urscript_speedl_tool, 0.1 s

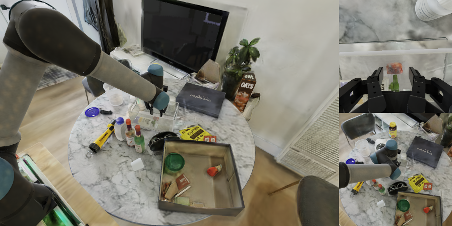R -50 676 716, 0 100 -1, 96 0 -27, 46. Camera 729, 3 68 73, 100 -4 0

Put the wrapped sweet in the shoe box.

speedl(in_tool([0.001, -0.003, 0.030, 0.00, 0.00, 0.00]), a=5)
rq_move(117)
